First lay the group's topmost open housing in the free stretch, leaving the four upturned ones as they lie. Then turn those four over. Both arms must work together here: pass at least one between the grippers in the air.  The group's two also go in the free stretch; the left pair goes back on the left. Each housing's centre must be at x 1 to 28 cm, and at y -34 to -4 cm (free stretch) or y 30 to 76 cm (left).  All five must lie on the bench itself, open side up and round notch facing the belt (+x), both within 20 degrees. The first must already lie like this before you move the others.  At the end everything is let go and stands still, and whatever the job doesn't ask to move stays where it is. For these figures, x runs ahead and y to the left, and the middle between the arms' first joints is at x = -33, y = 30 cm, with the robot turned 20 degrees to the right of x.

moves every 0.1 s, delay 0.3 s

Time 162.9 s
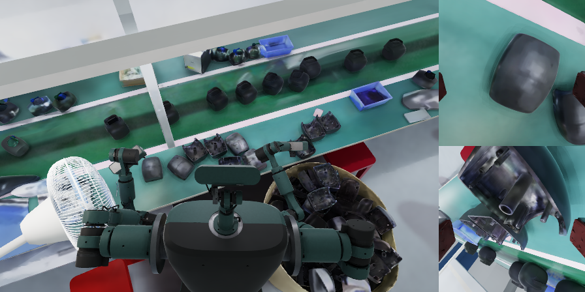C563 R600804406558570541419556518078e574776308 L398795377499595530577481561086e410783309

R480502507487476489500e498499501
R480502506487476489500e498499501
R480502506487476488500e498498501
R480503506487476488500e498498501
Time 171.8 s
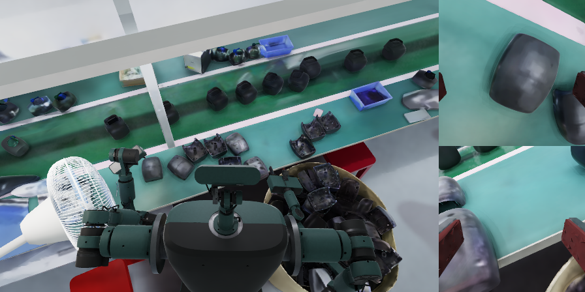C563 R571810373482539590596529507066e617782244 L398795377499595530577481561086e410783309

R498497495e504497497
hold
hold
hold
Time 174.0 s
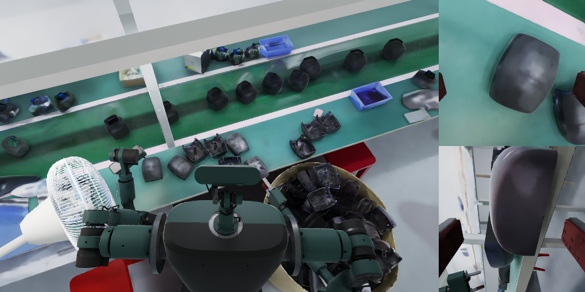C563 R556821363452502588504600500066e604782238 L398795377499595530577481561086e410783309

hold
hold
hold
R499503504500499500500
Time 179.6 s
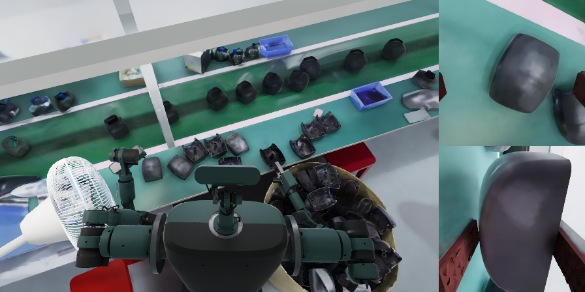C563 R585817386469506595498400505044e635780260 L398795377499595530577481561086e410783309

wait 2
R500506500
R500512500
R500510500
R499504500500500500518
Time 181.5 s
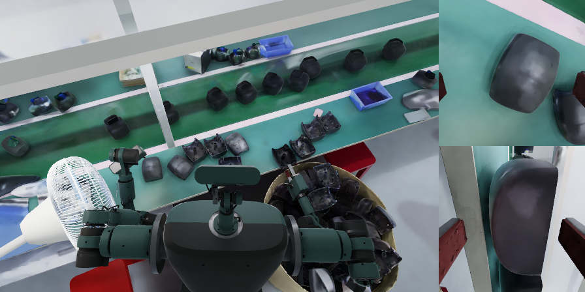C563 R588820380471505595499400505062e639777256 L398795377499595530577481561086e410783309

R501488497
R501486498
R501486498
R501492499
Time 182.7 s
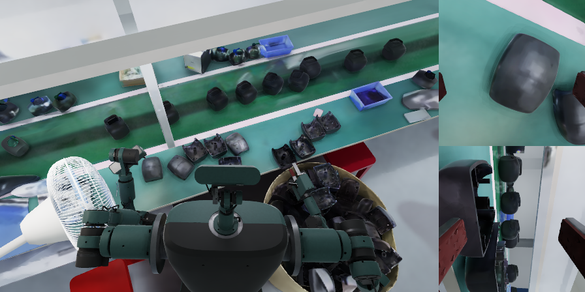C563 R590805377471505595498400505062e641773247 L398795377499595530577481561086e410783309

hold
R500500500e499500500
R498499501501499497500e498501500
R495499503502499494500e496503501
R492499504503498492500e494504502
R489498505504497491500e493505503
R487498506505497488500e491507503
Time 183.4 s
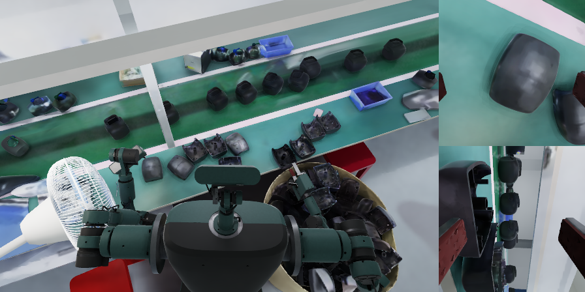C563 R589805377470505595495400504062e641773247 L398795377499595530577481561086e410783309

R485498507505496486500e489508504
R483498508506496484500e488508504
R482497508508496482500e486509505
R481497509508495480500e484509506
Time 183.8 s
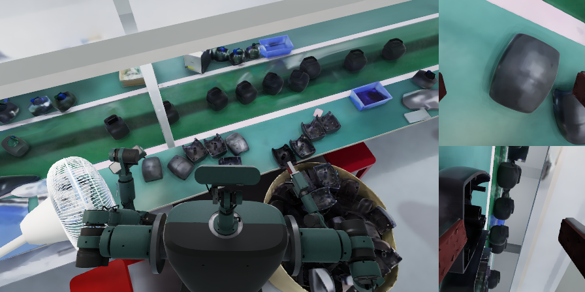C563 R584805379466505594476403496062e637776248 L398795377499595530577481561086e410783309

R480498510509495478500e483510507
R479499511509495477500e482510508
R477499511510494476500e481510509
R477499511510494476500e479510509
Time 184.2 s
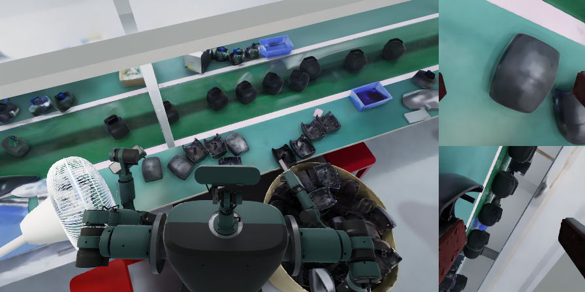C563 R576804383461505592448416483062e630780251 L398795377499595530577481561086e410783309

R477501511511494473500e478509510
R478500512511494473500e478509511
R478501512512494472500e477508511
R478502512512494472500e477507512
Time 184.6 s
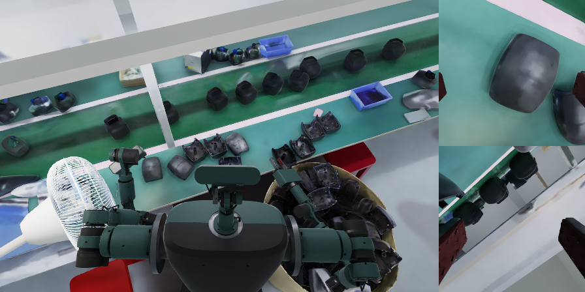C563 R566804388455508589423446466062e622784255 L398795377499595530577481561086e410783309

R478502512511494472500e475507512
R479502512511494473500e473506511
R480503511511493471500e474505512
R480503511510493472500e475504512
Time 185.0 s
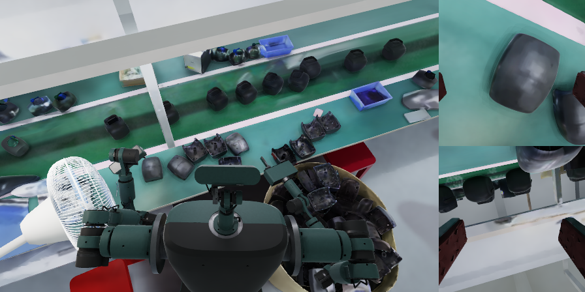C563 R558805392452513587413484454062e614787259 L398795377499595530577481561086e410783309

R481503511511492472500e475503513
R482504510511492473500e476502512
R483504509510492474500e476501512
R484504508509492474500e476500511
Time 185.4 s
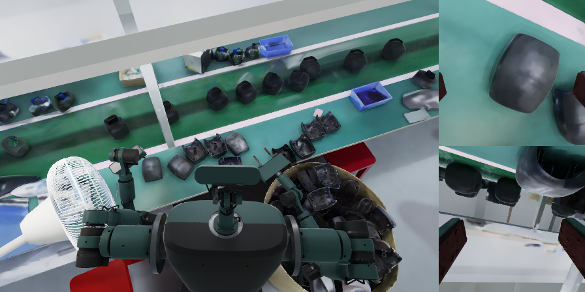C563 R549807398450522584424536445062e602789265 L398795377499595530577481561086e410783309

R485503508508492475500e477499511
R485503507508492476500e478498511
R486503506508492477500e478498510
R488503505507492478500e479497509
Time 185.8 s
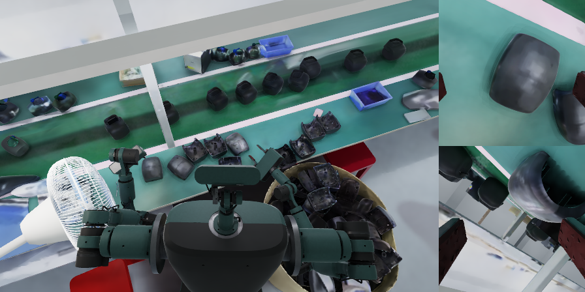C563 R542809401450531581453568444062e593789270 L398795377499595530577481561086e410783309

R489502505506492480500e481497509
R489502504505492482500e482496509
R490502503504492483500e484496508
R492502502504493484500e486496506
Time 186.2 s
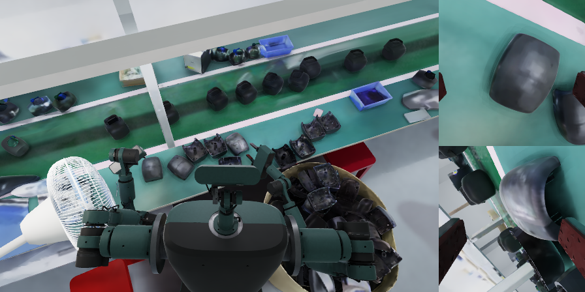C563 R537810403452540578486584448062e584788274 L398795377499595530577481561086e410783309

R493501501504494486500e487496505
R493501501503494489500e488497504
R494500501502495491500e490497504
R496500500502497493500e493498503
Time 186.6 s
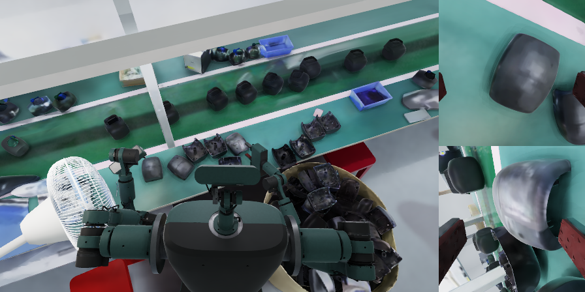C563 R534811404454547576512588454062e578786277 L398795377499595530577481561086e410783309

R497500500501497495500e495498502
R499501500500498497500e497499502
Re499500500
hold
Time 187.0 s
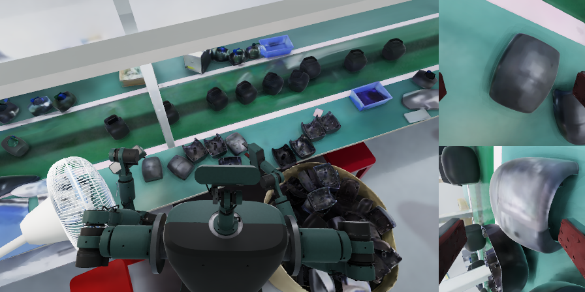C563 R532812405455550574524587457062e575785278 L398795377499595530577481561086e410783309

hold
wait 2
R498505502500498499489
R497511504500495499489
R498513505499494500495
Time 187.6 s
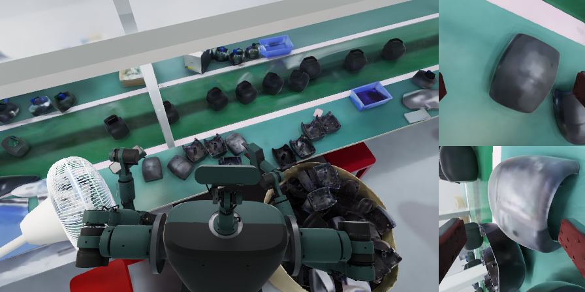C563 R532812405455550574526586457062e576785279 L398795377499595530577481561086e410783309

R500509504499496500500
R497506506
R494506509
R492506510
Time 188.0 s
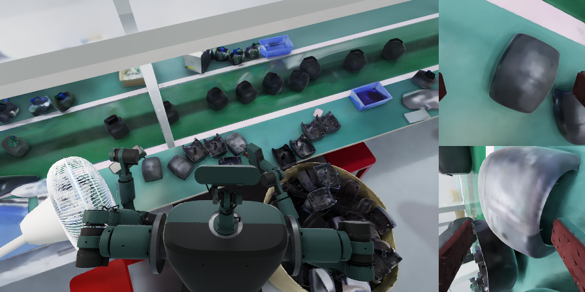C563 R530816406450551570529586458051e579786283 L398795377499595530577481561086e410783309

R493506510
R493507510
R495499507502501502492
R498491504505501504492
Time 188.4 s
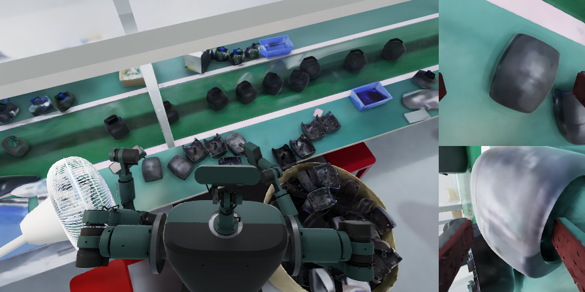C563 R528819410450552570530586458051e579785286 L398795377499595530577481561086e410783309

R500489502506499505486
R501490502507498506488
R501490504507498506486
R501491504507498506489
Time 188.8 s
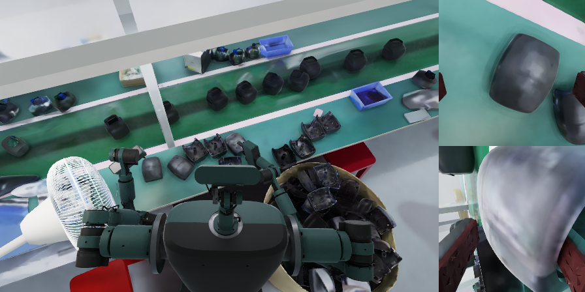C563 R526817412448545572526589463038e580785287 L398795377499595530577481561086e410783309

R500492504507498506482
R500494505507498506485
R500497503504499504483
R502500501500500501485
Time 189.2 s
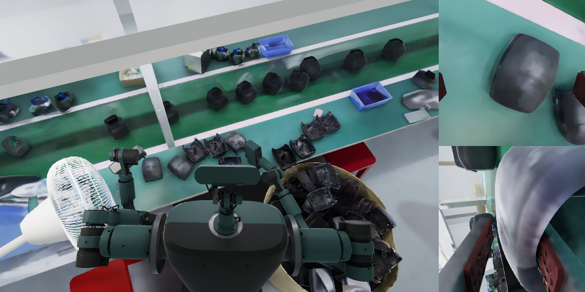C563 R526813413442532575518595474017e587786288 L398795377499595530577481561086e410783309

R500500500500500500486
R500500500500500500487
R500501500500500500487
R500495499
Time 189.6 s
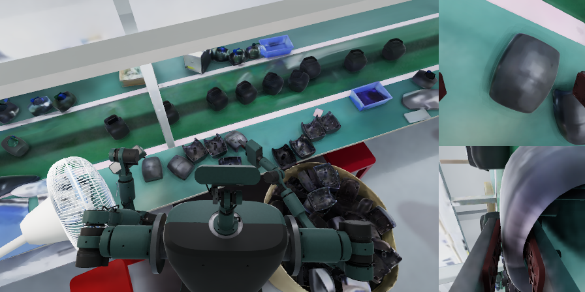C563 R526811415440526576515596478014e591786289 L398795377499595530577481561086e410783309

R500489500
R500486500
R500489500
R503491502500500500489
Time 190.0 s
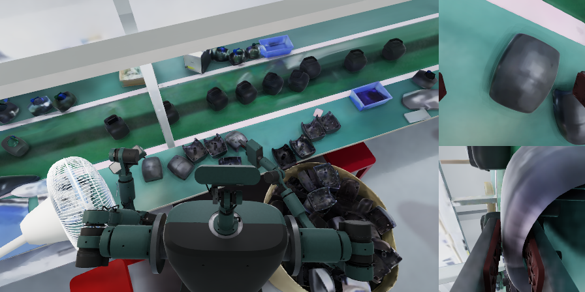C563 R527809415440527576516596478012e591786289 L398795377499595530577481561086e410783309

R506490505500500500489
R508489506500500500489
R508488506
R508488506
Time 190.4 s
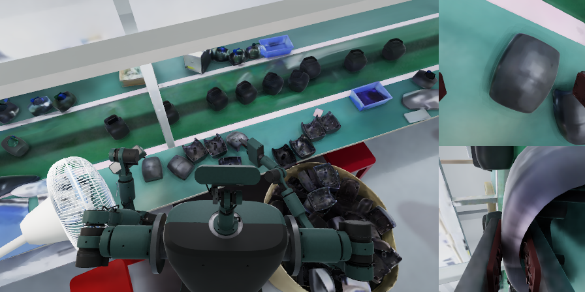C563 R527806415440528575516596477011e590786289 L398795377499595530577481561086e410783309

R507489506
R504494504487507517490
R501498501473513534490
R498498499469513539490
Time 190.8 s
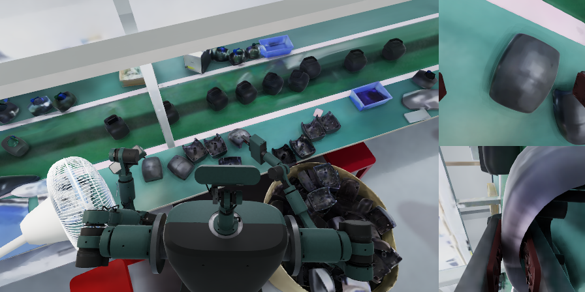C563 R530801417440528575516596477011e589786290 L398795377499595530577481561086e410783309

R499499500469513538490
R499498501470514538490
R498498501470514538490
R498498500483508522490
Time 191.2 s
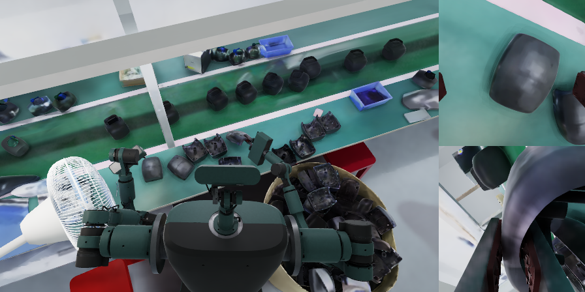C563 R532801417440528575466576445011e581785289 L398795377499595530577481561086e410783309

R499498500497502505490
hold
hold
hold
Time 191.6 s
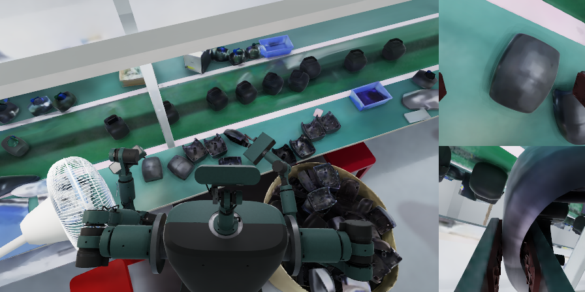C563 R531801417441528576433536435011e571783289 L398795377499595530577481561086e410783309

R501498500499499501490e504501503
R503496499496497505490e512503506
R506494496491495509490e523505510
R509492491487492512490e534506514
R511490484484490512490e543505516
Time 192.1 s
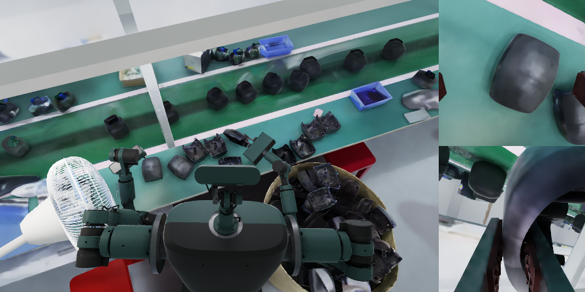C563 R531800417438527574433532432011e574783290 L398795377499595530577481561086e410783309

R513489478480489512490e549503516
R515490471477487511490e553500517
R517491464476487509490e554496515
R519492460475487506490e551494512
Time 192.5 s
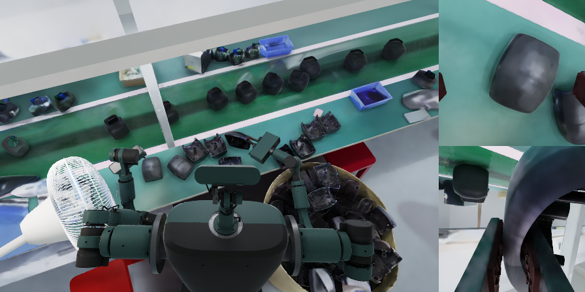C563 R535796410424530558440501420011e590785296 L398795377499595530577481561086e410783309

R520494460476488504490e546491511
R519495464479491502490e540491507
R516497471484493500490e530492504
R510498482490495500490e518495503
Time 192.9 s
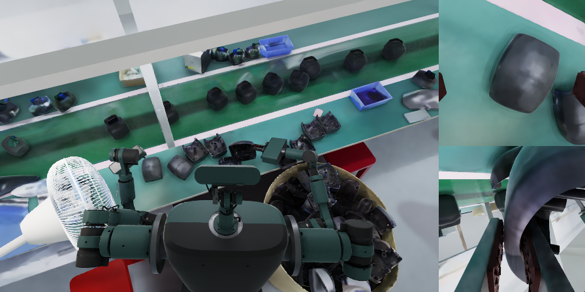C563 R542793394412536530457464417011e609783301 L398795377499595530577481561086e410783309

R505499493496498500490e507498501
R501499498
hold
hold
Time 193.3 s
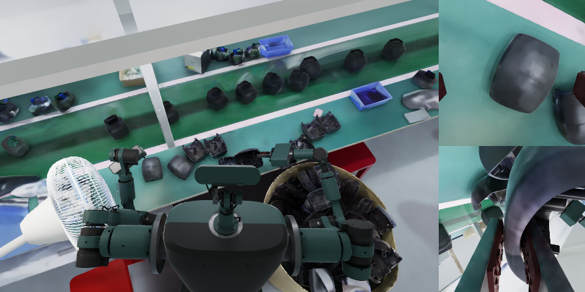C563 R546792386410539518463451421011e618781302 L398795377499595530577481561086e410783309

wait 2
L501500501e500500500
L504500502500503500500e501500501
L508500505500508501500e502499502
L514500508500511501500e503498504
L518499510501514501500e504498505
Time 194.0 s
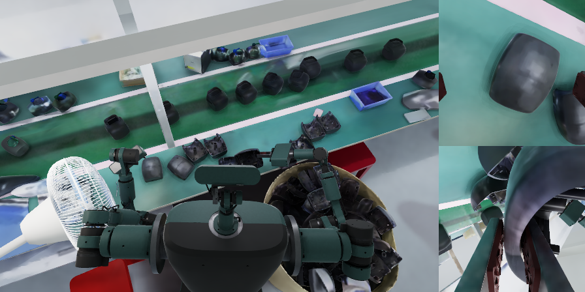C563 R546792386410539518463451421011e618781302 L399795377499595530577481561086e410783309

L522499511501517502500e504497506
L526499512501520502500e505497507
L530498514501523502500e506496508
L533497514502525503500e507495509
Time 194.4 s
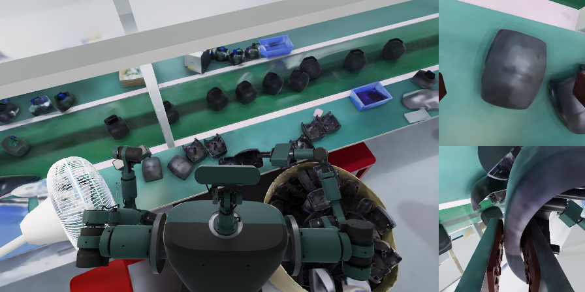C563 R546792386410539518463451421011e619781302 L406795381503595531589483542086e412782311

L537497514503527503500e508495509
L540497514503529503500e508494510
L543495513503531504500e508493512
L545495511504533504500e509492512
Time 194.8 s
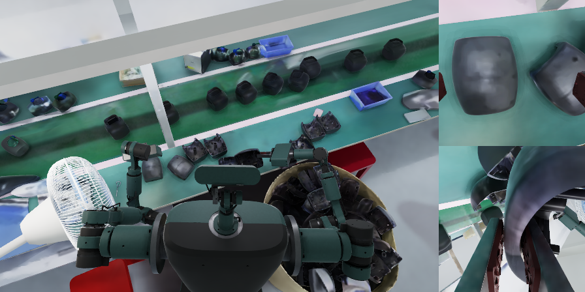C563 R546792386410539518463451421011e619781302 L420794386511595530599487506086e414780314

L547494510505534504500e510492512
L548494508505535505500e510491512
L549493506506536505500e510490513
L550493504506536505500e511490512
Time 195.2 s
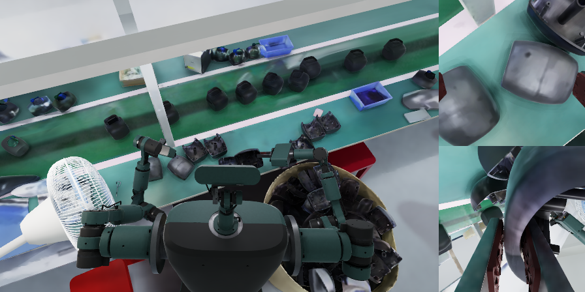C563 R546792386410539518463451421011e619781302 L439792391520594528590494457086e418777319

L551493501507537505500e511490512
L550493499507537504500e511490511
L549493497508537504500e511489511
L548493494508537505500e511489511
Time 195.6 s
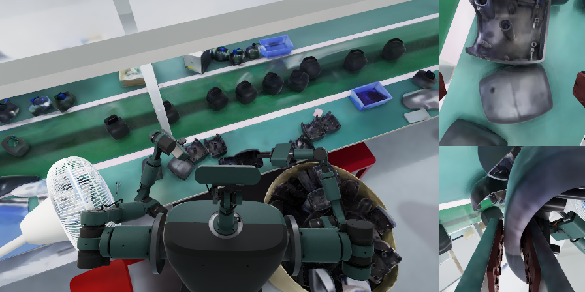C563 R546792386410539518463451421011e619781302 L460790392527593524554506416086e423773323

L546494492508536505500e511488511
L544494490508536504500e511488510
L542494489509535504500e511488509
L539495488509534504500e511488509
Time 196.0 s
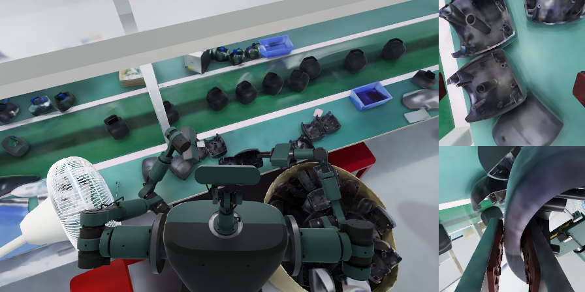C563 R546792386410539518463451421011e619781302 L481787389533593518500519402086e427768328

L537497487508532505500e511488508
L534497486508531504500e511488508
L531497486507530504500e510488507
L528498486507528504500e510488507
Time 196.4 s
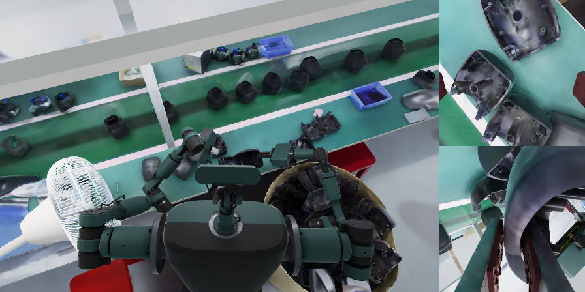C563 R546792386410539518463451421011e619781302 L497786383535593513450530418086e432764331

L526499486507526503500e509490506
L522500487506524503500e508491505
L519500488506523503500e508490505
L517500489505521503500e507491504
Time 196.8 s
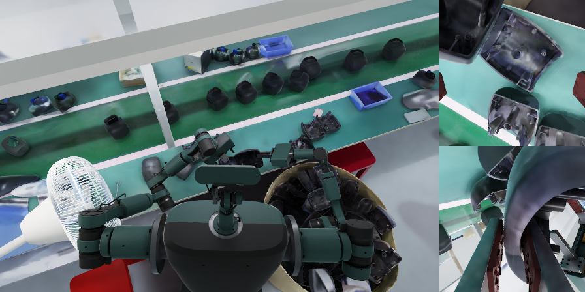C563 R546792386410539518463451421011e619781302 L509785377534594508420534451086e436759334

L515501490504518502500e506492504
L513500491504515502500e505493503
L510501493503512502500e504495502
L507501495502510501500e503496501
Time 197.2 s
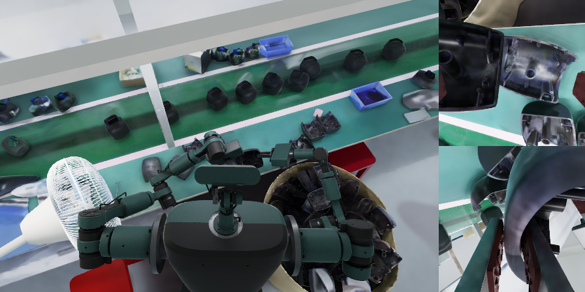C563 R546792386410539518463451421011e619781302 L516785372533594505408533481086e439756335

L505500496502507501500e502497501
L503500497501504501500e501498501
Le500500500
hold
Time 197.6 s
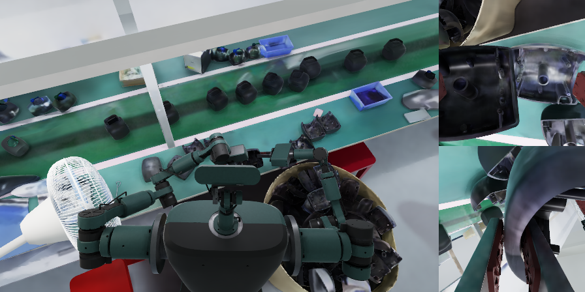C563 R546792386410539518463451421011e619781302 L519786370531595504405532495086e440754336

hold
hold
hold
L501505504498499498460
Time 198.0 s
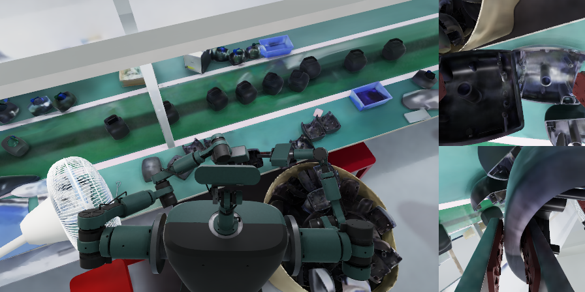C563 R546792386410539518463451421011e619781302 L520786369531595503405531498086e441753336

L502510507497498497460
L501511507496498497460
L501510506496498498476e506505492
L501510506496498498488e508505492
L502509504497499498495
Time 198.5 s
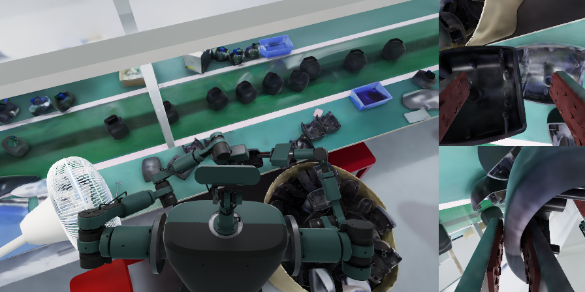C563 R546792386410539518463451421011e619781302 L521788371534594501406534495042e441754336

L501507505497499498500
L501507504497499498500
L501506504498499498500
L501503503
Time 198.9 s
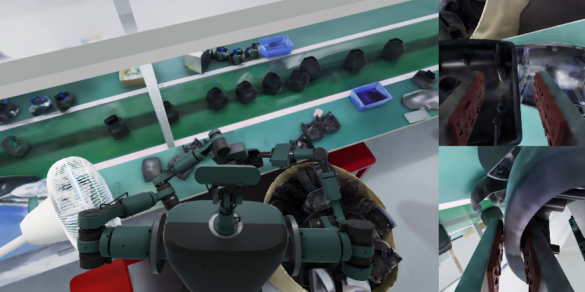C563 R546792386410539518463451421011e619781302 L521792373537593496407536491031e442755334

L501504502
L501505502
L502504502
L502504502
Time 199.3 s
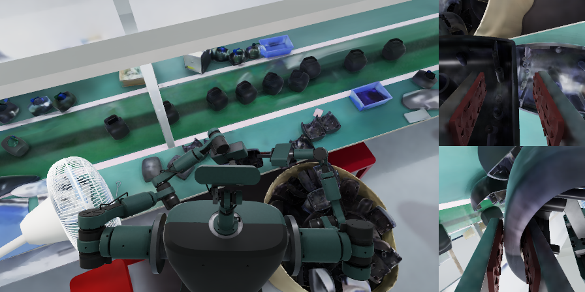C563 R546792386410539518463451421011e619781302 L522794375538592495408538490031e442755334

L501504503e505500497
L501503502e506500496
L501502502
L500503502
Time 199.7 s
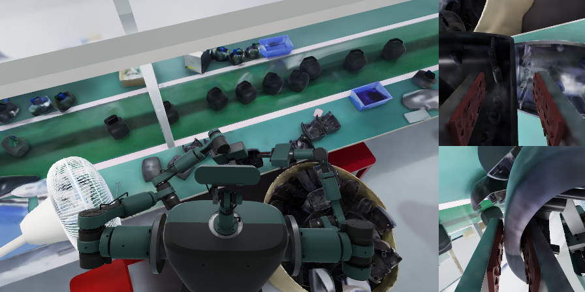C563 R546792386410539518463451421011e619781302 L522796376538592495408538490031e442755334

L501502501
L501502501
L501502501
L501502501
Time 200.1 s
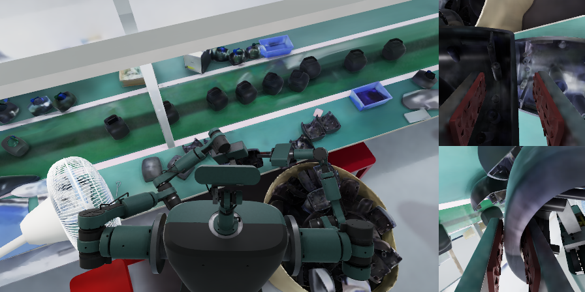C563 R546792386410539518463451421011e619781302 L522797376538592495408538490031e443755333

L501502501
L500502502
L500502502
L501502501e505500497
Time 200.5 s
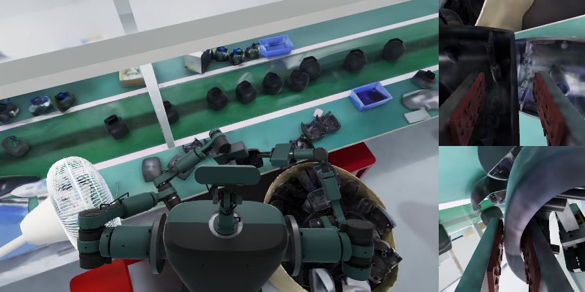C563 R546792386410539518463451421011e619781302 L523798376538592495408538490031e443755333

L501502501e506500496
hold
L500502501
hold
